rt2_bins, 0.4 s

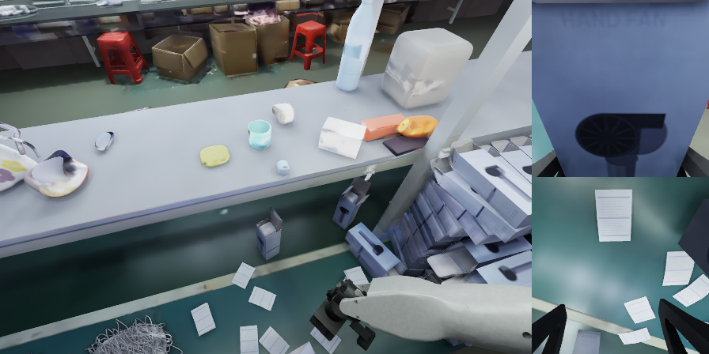R 347 -112 182, 8 4 -100, -71 71 -2, 75. L 226 -18 124, 43 -89 -15, -90 -44 0, 67. Base. Head 0 49. Camera 158 60 992, 66 0 -75, 0 -100 0

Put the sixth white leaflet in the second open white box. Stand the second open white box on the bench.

0 123 120 100 123 137 127 40 114 133 97 130 132 124 72 128 128 128 128 128
